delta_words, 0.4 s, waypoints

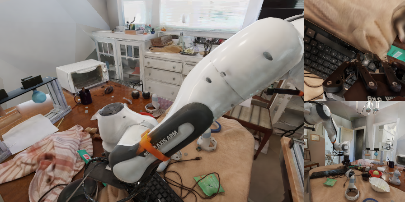R -109 568 323, 0 100 -2, -94 1 34, 38. Camera 616, 0 52 85, 100 0 0

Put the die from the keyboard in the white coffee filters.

R left 4 down 17 away 6 tipaway 1 close 38
